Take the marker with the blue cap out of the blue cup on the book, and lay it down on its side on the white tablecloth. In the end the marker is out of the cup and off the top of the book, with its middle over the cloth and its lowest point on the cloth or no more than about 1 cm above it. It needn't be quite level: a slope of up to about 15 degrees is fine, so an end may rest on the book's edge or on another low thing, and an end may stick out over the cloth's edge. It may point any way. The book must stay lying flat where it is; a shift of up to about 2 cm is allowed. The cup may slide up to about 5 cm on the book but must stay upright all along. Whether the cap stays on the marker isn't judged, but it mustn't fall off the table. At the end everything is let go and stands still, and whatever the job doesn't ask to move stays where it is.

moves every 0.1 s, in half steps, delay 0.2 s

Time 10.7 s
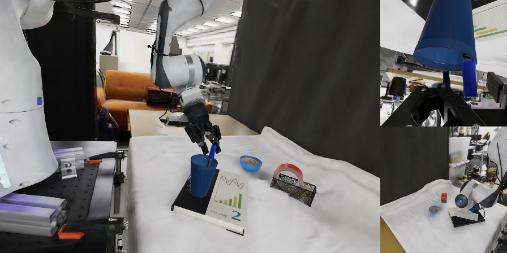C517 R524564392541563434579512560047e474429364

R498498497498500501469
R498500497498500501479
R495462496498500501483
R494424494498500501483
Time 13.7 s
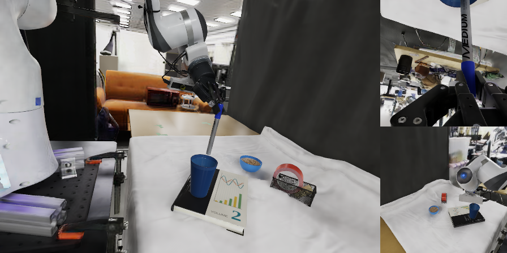C517 R523530392540563433580512559018e451409358

R510504582528508509490
R511512597534510511490
R514520602536510512490
R512524599535510513490
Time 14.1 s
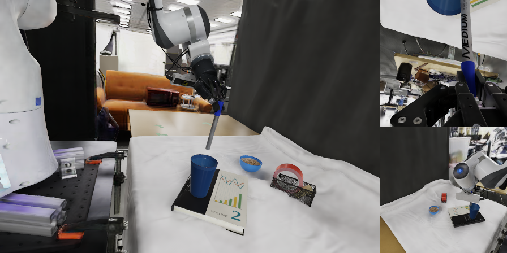C517 R523529398536569437581509557018e452410358

R513530601535510513490
R513534601537510513490
R512534599537510513490
R512538599537512513490
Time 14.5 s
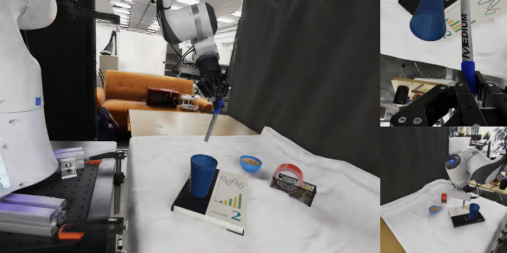C517 R525531412530580448584504554018e457413359

R510540600537512513490
R509542598536512512490e542536513
R509546598536514512490e542540513
R509548598536514512490
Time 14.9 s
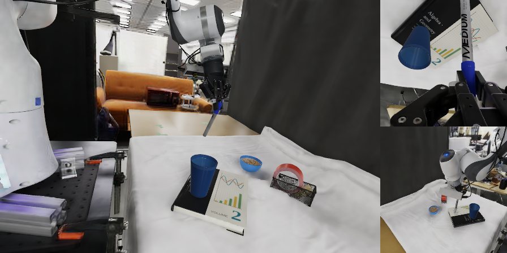C517 R527535426522590461586501551018e463417359

R510550595534516511490
R510556595534516511490
R510560595535516510490
R508562592534516508490
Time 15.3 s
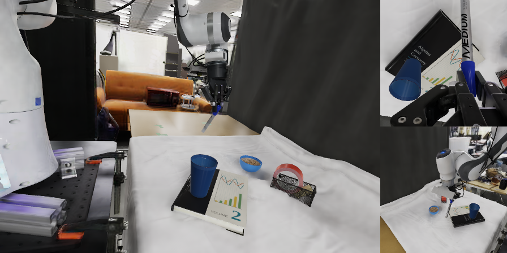C517 R528540439514596477589498546018e469422360

R509566589534518511490
R508568587534518511490
R509568585534518511490e537560521
R508572583534518511490
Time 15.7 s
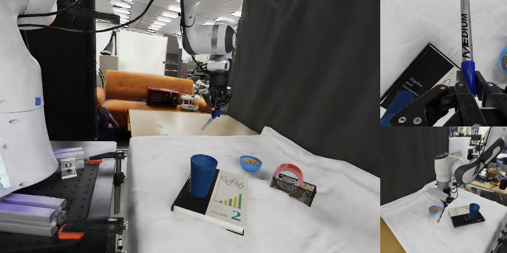C517 R530548451508599493591496541018e475430361

R507576581534518511490
R506574579533516509490
R505580578534516511490
R503586574534518511490
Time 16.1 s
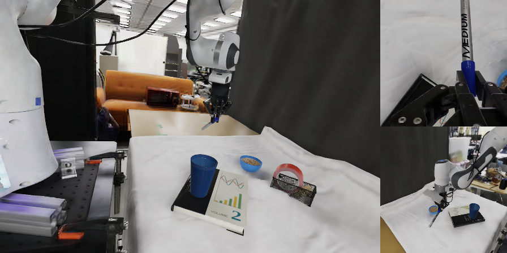C517 R532557462502599510594495534018e481439362

R503586570532518512490
R501590564532518512490
R502592561535516513490
R502590556534516511490
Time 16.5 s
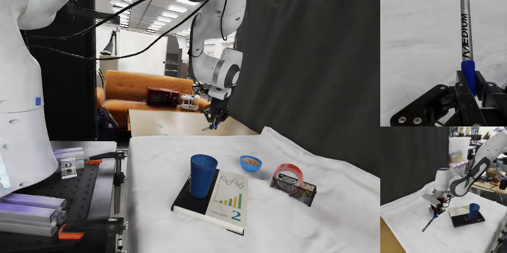C517 R533568471498596526596495528018e487450362

R501596550535514513490e524606505
R500598544535514513490
R499594539534512511490
R499570531525510507490
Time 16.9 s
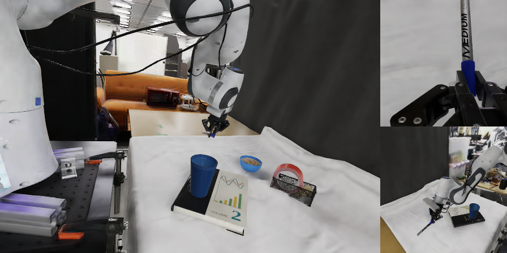C517 R533581478494590542598497520018e491464362

R496560525519508505490
R495546524516506505490
R492538523515504506490
R491536521514504504490
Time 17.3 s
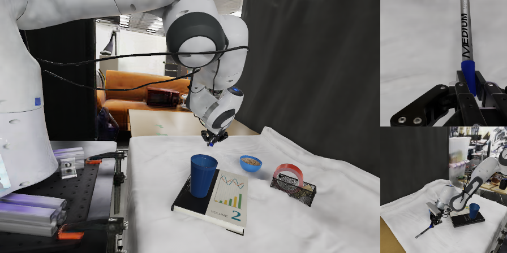C517 R534592480494585552599498515018e493477361

R490532519512504505490
R489528518511504503490
R487524517509504504490
R486522515509504504490e494522510
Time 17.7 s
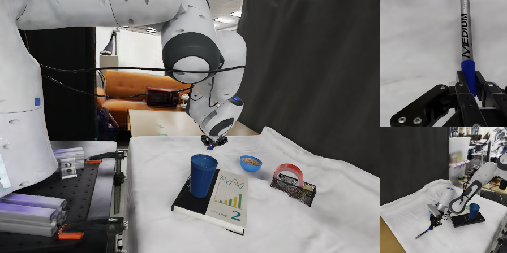C517 R535597481493582557599499514018e493484360

R486522515509502504490e495518512
R486520515506502503490
R487516514
R486512515
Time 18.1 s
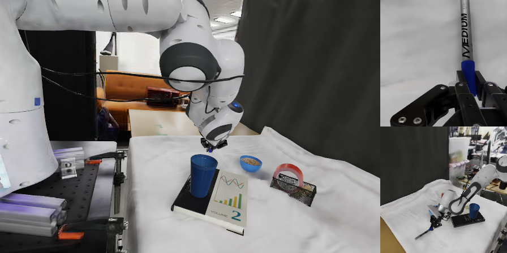C517 R535600482492580560599500513018e493487360

R486508515
R486506515
R485506513
R485506513
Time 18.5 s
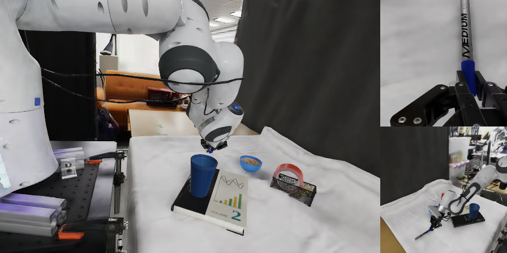C517 R535601482492579561599501512018e492488360

R487506510
R491506505
R497506499
R502504495
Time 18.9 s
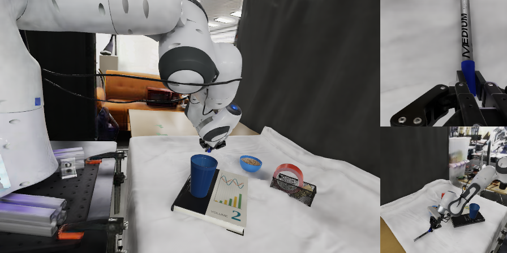C517 R533601484492579561599501512018e492489361

R503502494
R502500496
hold
hold
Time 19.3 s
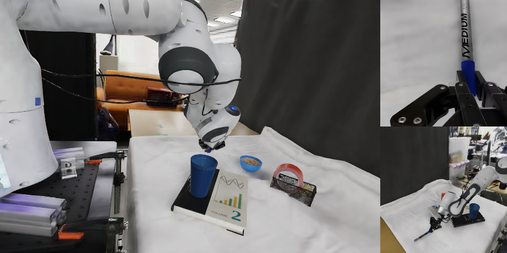C517 R533602484492579561599500512018e492489362

hold
R499496498500500500540
R499496498500500500540
R499484494500500500540
R499472489500500500540
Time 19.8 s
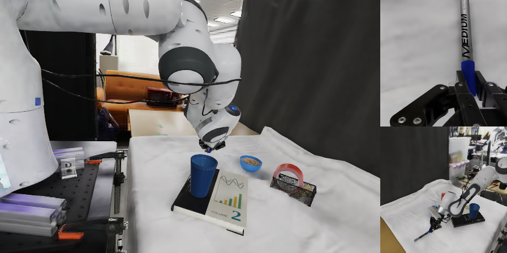C517 R533602483492579561599500512023e492489362

R499436478500500500540
R498406464498500501540
R494388453499500503533e513384449
R488378447498498504523
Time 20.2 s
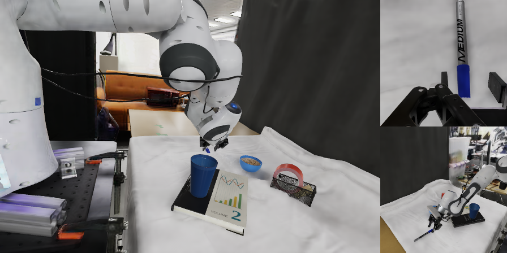C517 R535599483494578562599499511061e492486361

R479410455498496504514
R473444465498494504500
R467476475498494504500
R470492483500496504500
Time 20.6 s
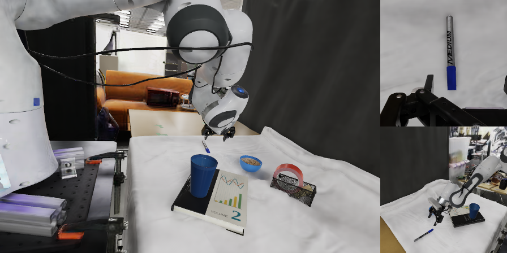C517 R538584479495579562600498510089e494473356

R475496489
R482494492
R487492493
R494490497
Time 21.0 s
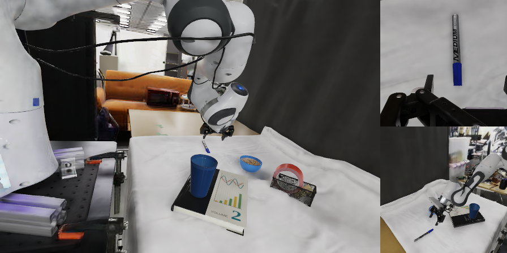C517 R535583477494579561599500511089e494470355

R497490499
R501494502
hold
hold
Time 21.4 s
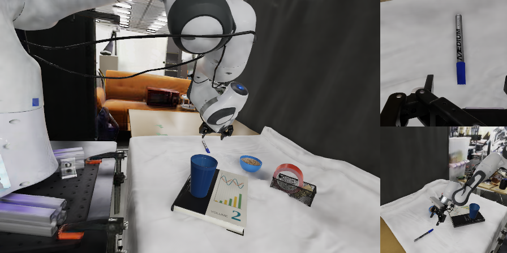C517 R534582476493579561599501511089e494470353

hold
hold
hold
hold
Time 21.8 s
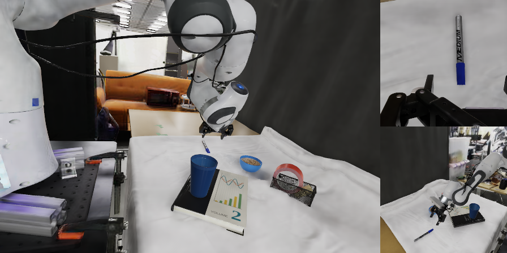C517 R534582476493579561599500511089e494469353

hold
hold
hold
hold
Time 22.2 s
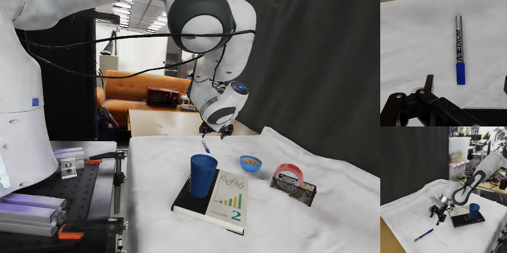C517 R534582476493579561599500512089e494469353

hold
hold
hold
hold
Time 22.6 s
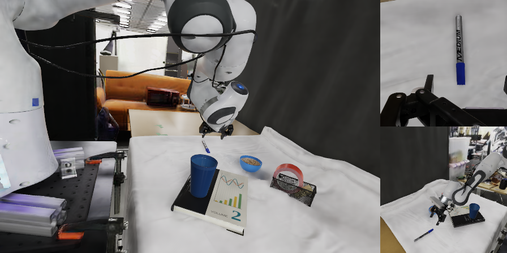C517 R534582476493579561599500512089e494469353

hold
hold
hold
hold
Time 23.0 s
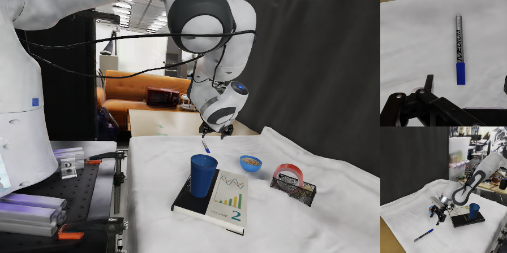C517 R534582476493579561599500512089e494469353

done
